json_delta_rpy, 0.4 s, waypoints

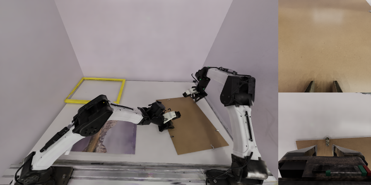R 487 -429 34, -1 -1 -100, -99 -13 1, 29. L 267 -201 15, 7 -82 -56, -100 -7 -1, 26. Camera -89 6 590, 76 0 -66, 2 -100 1

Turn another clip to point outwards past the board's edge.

{"right": {"position": {"x": 2.2, "y": 54.7, "z": 17.9}, "rotation": {"roll": 0.5, "pitch": 0.1, "yaw": -45.2}, "grip": 0.33}, "left": {"position": {"x": -1.4, "y": 0.3, "z": -2.0}, "rotation": {"roll": 0.3, "pitch": 0.3, "yaw": -0.3}}}
